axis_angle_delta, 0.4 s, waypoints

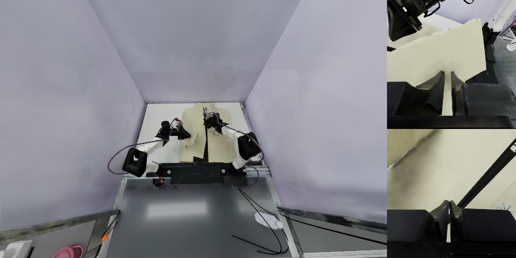R 398 -87 124, 62 56 -55, 67 -75 -1, 0. L 238 49 206, 5 -99 -9, -94 -8 32, 10. Camera -153 16 959, 51 0 -86, -1 -100 -1

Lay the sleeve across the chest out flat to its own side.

right position: 1.6 6.7 -0.2; rotation: 0.45 -0.60 0.66 4.7
left position: -0.3 1.6 2.7; rotation: -0.71 -0.70 -0.02 8.5; gripper: 0.0
